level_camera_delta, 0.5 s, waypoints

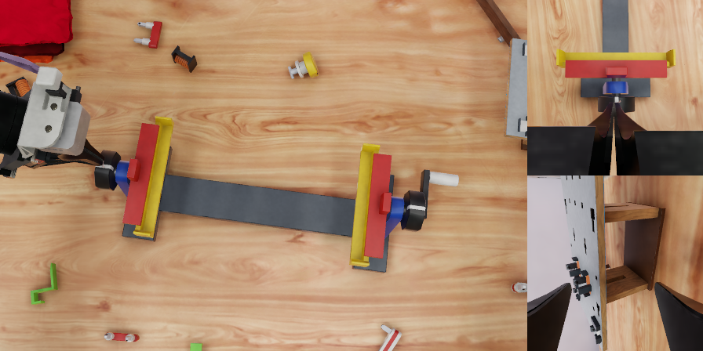R 406 655 171, 50 44 75, -5 88 -48, 88. L -190 605 171, 79 60 -12, -15 0 -99, 0. Camera 755, 0 97 24, 100 0 0

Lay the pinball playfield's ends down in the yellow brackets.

R502477511512499501501 L503498500500500498500
